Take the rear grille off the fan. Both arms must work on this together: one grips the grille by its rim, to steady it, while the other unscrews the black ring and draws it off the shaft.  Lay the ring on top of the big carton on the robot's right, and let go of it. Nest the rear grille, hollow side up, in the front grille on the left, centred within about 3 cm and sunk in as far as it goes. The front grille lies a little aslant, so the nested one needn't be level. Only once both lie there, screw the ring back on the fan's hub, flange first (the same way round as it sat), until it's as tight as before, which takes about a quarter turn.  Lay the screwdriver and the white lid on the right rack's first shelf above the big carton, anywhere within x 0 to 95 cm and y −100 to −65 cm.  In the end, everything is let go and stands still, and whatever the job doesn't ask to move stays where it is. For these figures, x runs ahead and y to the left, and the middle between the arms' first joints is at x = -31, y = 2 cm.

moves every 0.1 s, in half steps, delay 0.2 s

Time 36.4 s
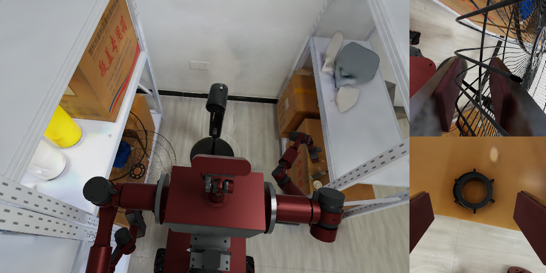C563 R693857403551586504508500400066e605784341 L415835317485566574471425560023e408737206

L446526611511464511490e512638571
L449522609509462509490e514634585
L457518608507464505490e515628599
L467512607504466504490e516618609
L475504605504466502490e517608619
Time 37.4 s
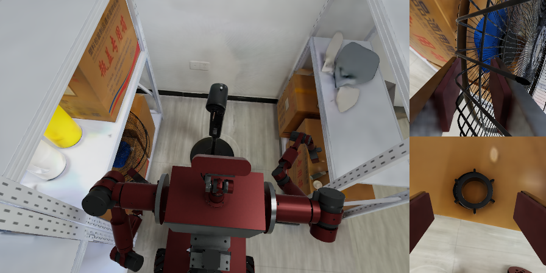C563 R693857403551586504508500400066e605784341 L397843368438559552450419531023e416794255

L506484550498486496490e509526580
L507486538500490498490e507518560
L504490522e503508534
L501496508e501502512
hold
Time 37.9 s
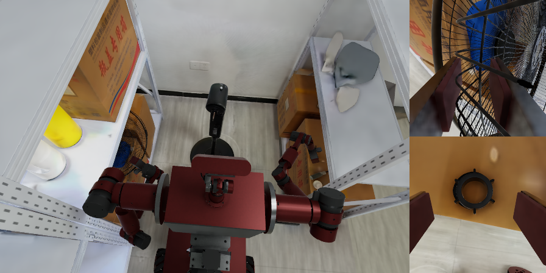C563 R693857403551586504508500400066e605784341 L399840380435561544444421527023e418802274

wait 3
L499504508501500494490
L497510514503500488490
L495510514505500490490
L497508512505500492490
L497506508503500494490
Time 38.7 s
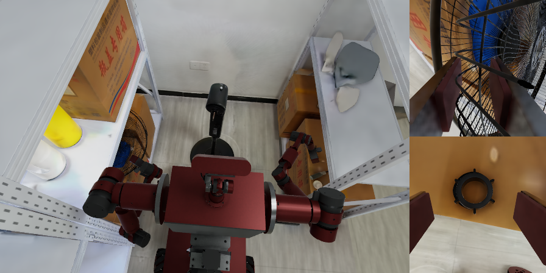C563 R693857403551586504508500400066e605784341 L399842382439564546440424525023e417802276

L497508506
L497510506500500498490
L497508506
L496506504502500498490
L496506504
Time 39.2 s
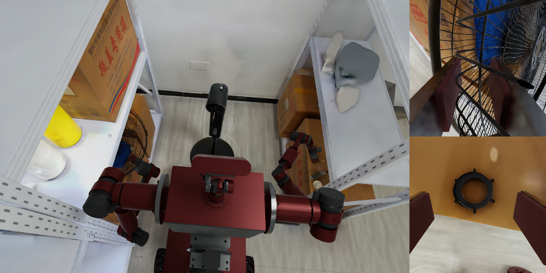C563 R693857403551586504508500400066e605784341 L398844384441566547437426524023e415802277

L498508504
L498506504
L498504504
L498504502
L498506502500502498490
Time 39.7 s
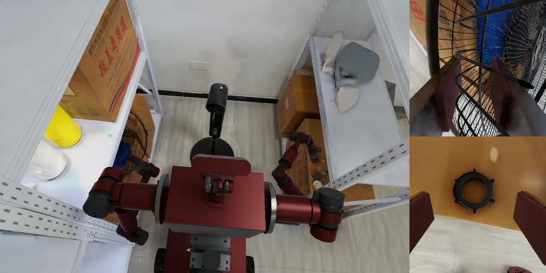C563 R693857403551586504508500400066e605784341 L398846385442566547436427523023e414802277

L498506504
L498504502
L498504502
L498504504
L498504504
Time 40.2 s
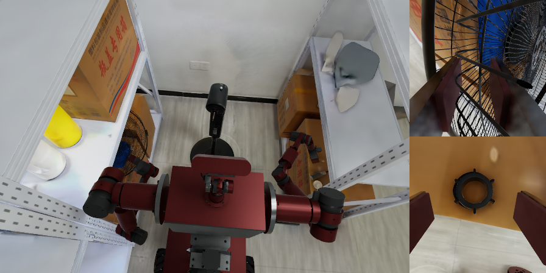C563 R693857403551586504508500400066e605784341 L397847386442566548435427523023e413802278

L498506502
L498506502500502500490
L498502502
hold
hold
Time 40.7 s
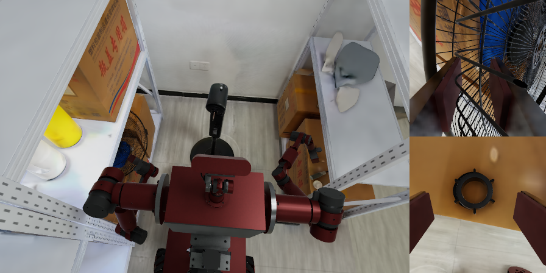C563 R693857403551586504508500400066e605784341 L397848387443567548435428523023e413803278

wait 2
L492492503507498513515
L486484505514494525515
L494480499518490526521
L499476494518492526514
L505480492518492526500
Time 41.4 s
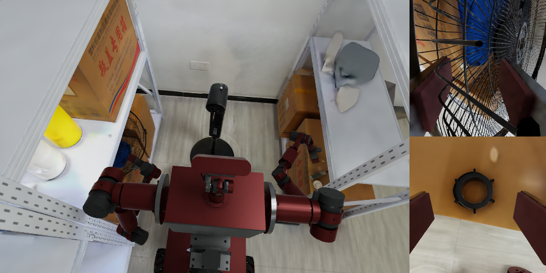C563 R693857403551586504508500400066e605784341 L394844388431551552447416513049e416803277

L509484489518492526500
L517490486509496515500
L521494484
L519496484
L519496484
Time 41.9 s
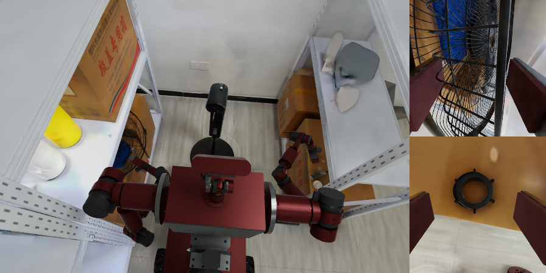C563 R693857403551586504508500400066e605784341 L397840385422533553463407502052e423802276

L521496484
L521496484
L521496484
L519496484
L511498491
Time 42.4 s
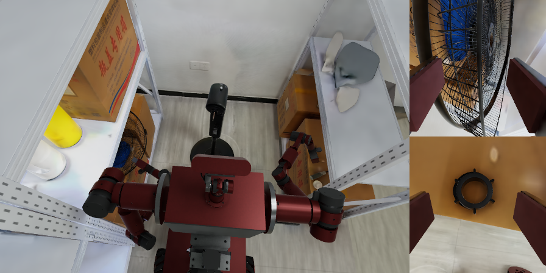C563 R693857403551586504508500400066e605784341 L403839381422533553463407502052e427801272

L532476477
L558450457
L538472471
L509496491
hold
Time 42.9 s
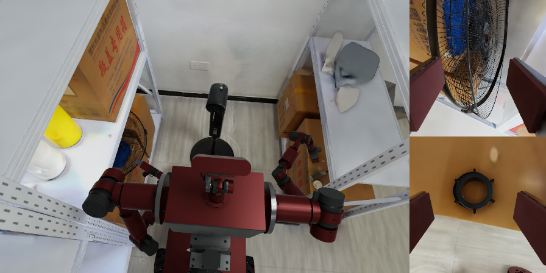C563 R693857403551586504508500400066e606785340 L412832375422533553462408502052e431799268

hold
R509500489500502498500e503508490
R528498457499504492500e511528461
R542494426501504484500e517552422
R538492410502502480500e522564390
R520494410500496482500e528562367
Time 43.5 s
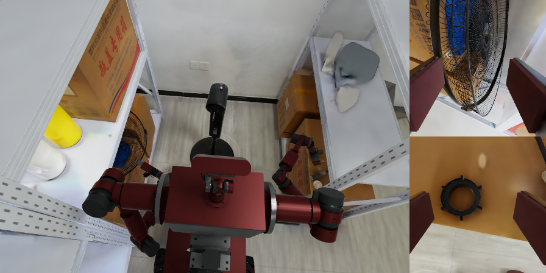C563 R698856395556583503506500400066e608790331 L412832375422533553462408502052e433799267

R495498418501490486500e532554359
R470508432501486492500e528538367
R459514445498484496500e522524388
R469510467498490500500e514512432
R489506485e506504473
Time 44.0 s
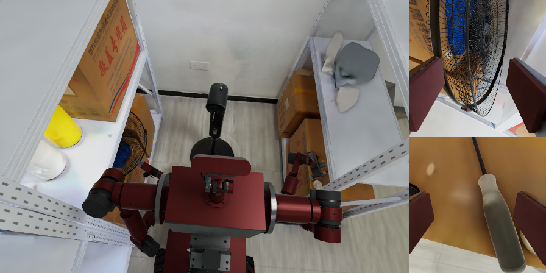C563 R694857376564577510515500401066e613802302 L412832375422533553462408501052e433799267

R500500496
hold
hold
hold
R508508497500498504487
R517516492499496510487
